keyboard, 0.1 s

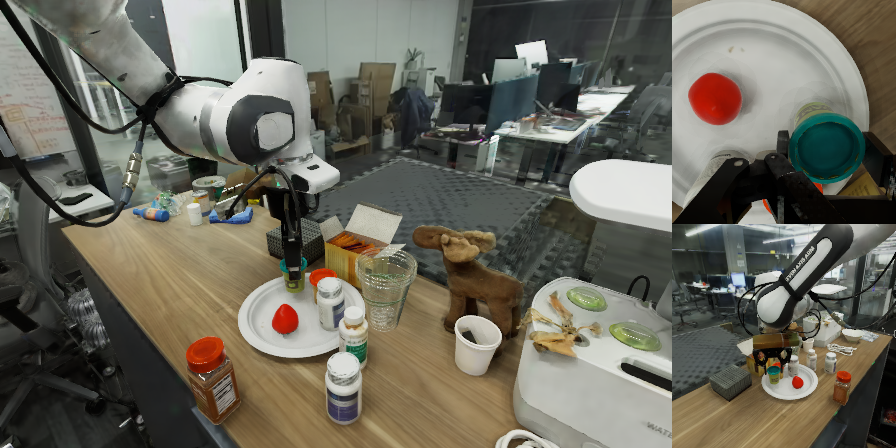R -84 354 533, -1 100 0, -13 0 99, 50. Camera 423, -1 45 89, 100 2 0

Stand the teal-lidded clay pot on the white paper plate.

> f2 x40
